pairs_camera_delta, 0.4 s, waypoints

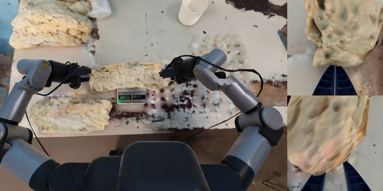R 126 -120 892, -43 -3 90, -18 -98 -12, 33. L -291 -87 898, 45 7 89, 12 98 -14, 1. Camera 906, 1 -22 -97

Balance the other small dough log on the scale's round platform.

R: position x=-6 y=+1 z=+0 rotation rx=+0.0 ry=-0.4 rz=-0.1 grip=-2 | L: position x=+10 y=-2 z=-2 rotation rx=+0.3 ry=+1.6 rz=+0.2 grip=+1
